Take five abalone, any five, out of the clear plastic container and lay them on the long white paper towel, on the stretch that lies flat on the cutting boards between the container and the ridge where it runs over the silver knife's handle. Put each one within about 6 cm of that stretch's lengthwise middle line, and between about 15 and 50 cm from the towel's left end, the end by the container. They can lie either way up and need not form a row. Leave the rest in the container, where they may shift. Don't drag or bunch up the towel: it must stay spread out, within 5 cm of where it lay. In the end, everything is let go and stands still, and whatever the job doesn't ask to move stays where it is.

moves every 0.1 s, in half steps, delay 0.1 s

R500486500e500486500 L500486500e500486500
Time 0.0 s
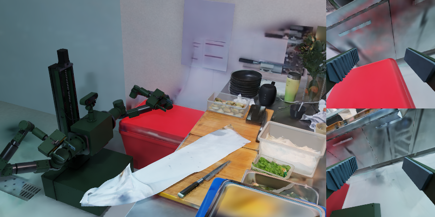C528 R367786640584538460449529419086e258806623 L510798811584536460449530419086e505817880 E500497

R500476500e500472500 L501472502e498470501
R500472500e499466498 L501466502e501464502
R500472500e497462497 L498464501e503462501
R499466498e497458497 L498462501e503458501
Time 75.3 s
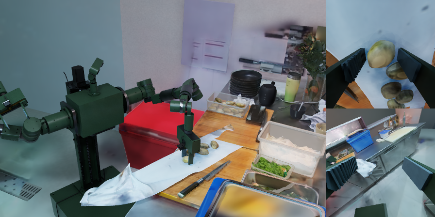C528 R345686562558538428419528449086e239707593 L530754587500600500457500590059e537689669 E548529

hold
L500478500
L500456500
L500430500
L498414500
L497408516500500500526
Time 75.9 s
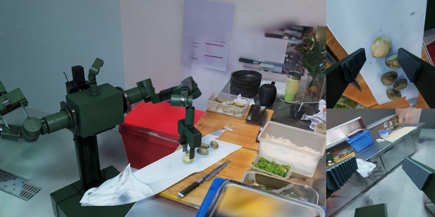C528 R345686562558538428419528449086e239707593 L531744588500600500456500590059e534685669 E548529

L497402532500500500526
L498418544500500498512
L498438552e521474541
L498456550e527484541
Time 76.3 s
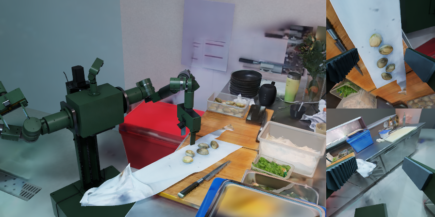C528 R345686562558538428419528449086e239707593 L530726594501600500457500590085e532677673 E548529

L502468544
L499478534
L501484524
L500492512
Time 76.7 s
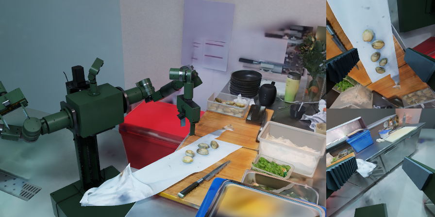C528 R345686562558538428419528449086e239707593 L530720603501600500457500590085e536674680 E548529

L500496502
hold
hold
hold
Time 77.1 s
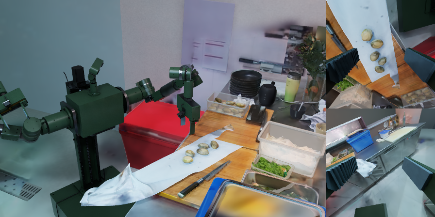C528 R345686562558538428419528449086e239707593 L530719604501600500457500590085e537674681 E548529

hold
hold
hold
hold
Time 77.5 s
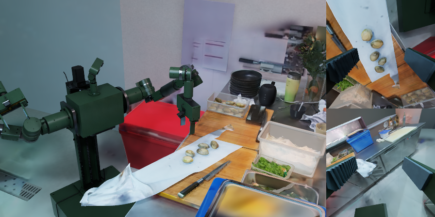C528 R345686562558538428419528449086e239707593 L530719604501600500457500590085e537674681 E548529

hold
hold
hold
hold
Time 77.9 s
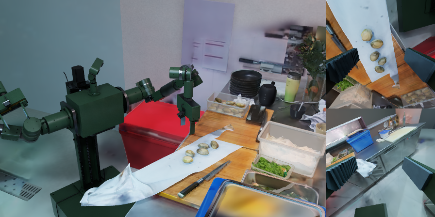C528 R345686562558538428419528449086e239707593 L530719604501600500457500590085e537674681 E548529

hold
hold
hold
hold
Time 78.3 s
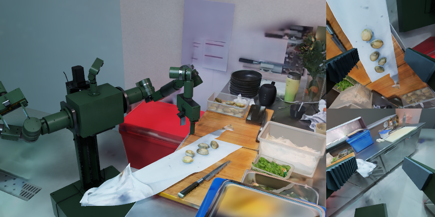C528 R345686562558538428419528449086e239707593 L530719604501600500457500590085e537674681 E548529

done
